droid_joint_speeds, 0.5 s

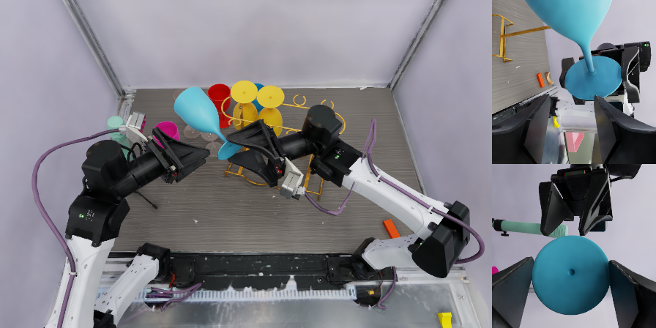R joints 43 76 68 11 -66 -86, 179 61 413, -34 94 3, 1 -2 100, 75. L joints -16 42 68 -38 31 -66, 171 136 408, 66 -73 -17, -12 -33 94, 45. Camera -170 25 965, 50 2 -87, -1 -100 -2

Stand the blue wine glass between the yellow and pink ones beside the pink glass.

[0.06, 0.00, -0.04, 0.02, 0.02, -0.07, 0.60, 0.01, 0.05, -0.01, 0.12, 0.16, -0.11, 0.48]
